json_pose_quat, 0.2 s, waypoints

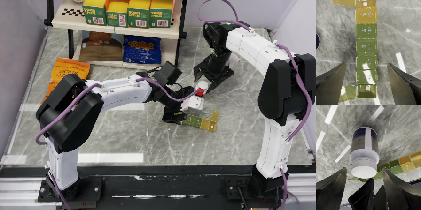R 372 -164 86, -1 -1 -100, -77 -63 1, 62. L 259 -78 62, -19 -72 -67, -95 29 -5, 72. Camera -52 32 755, 45 -2 -89, -1 -100 2
{"right": {"position": [0.372, -0.164, 0.086], "rotation": [0.005, 0.903, -0.429, -0.002], "gripper": 0.062}, "left": {"position": [0.259, -0.078, 0.062], "rotation": [0.316, 0.535, -0.740, 0.259], "gripper": 0.072}}

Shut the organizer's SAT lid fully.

{"right": {"position": [0.372, -0.168, 0.126], "rotation": [-0.014, 0.911, -0.411, 0.000]}, "left": {"position": [0.261, -0.079, 0.043], "rotation": [0.319, 0.542, -0.739, 0.242]}}
